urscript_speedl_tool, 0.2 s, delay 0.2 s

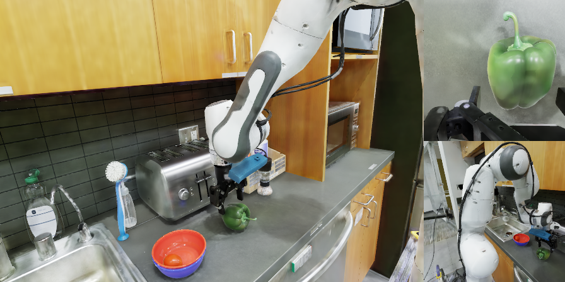R 33 408 670, 7 100 7, -72 10 -68, 86. Camera 470, -2 26 97, 100 8 0

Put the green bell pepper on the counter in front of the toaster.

speedl(in_tool([0.001, 0.001, -0.124, 0.00, 0.00, 0.00]), a=5)
rq_move(0)
